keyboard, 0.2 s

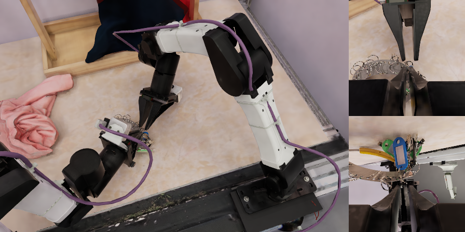R -82 642 367, -27 72 -64, 89 -7 -45, 15. L -104 641 335, 48 11 87, 88 0 -48, 6. Camera 724, -1 85 52, 100 1 0

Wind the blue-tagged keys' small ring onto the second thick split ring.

R> a1 f3 s1 L> x6
